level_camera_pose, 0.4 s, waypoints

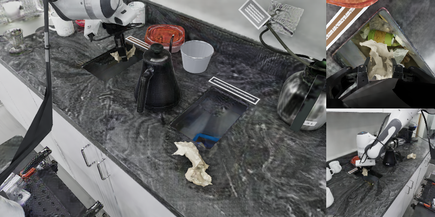R -155 553 839, 10 99 10, 16 8 -98, 45. Camera 557, 0 72 70, 100 0 0
R461638460510599510516508402045

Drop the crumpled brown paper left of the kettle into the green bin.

R461638460509599510515509402079
